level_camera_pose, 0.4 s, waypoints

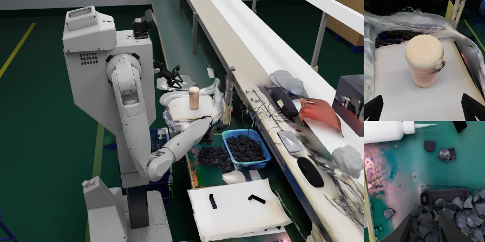R 133 1256 1601, -2 93 36, 100 1 2, 31. L -8 1102 2055, 80 60 -9, -12 1 -99, 89. Base. Head -5 64. Camera 1329, 0 56 83, 100 0 0
R533814650498593536600501502031 L498776764580560491488501401089 B500500500 E500500

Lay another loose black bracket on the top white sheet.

R534814651500593537600499503033 L498776764580560491488501401090
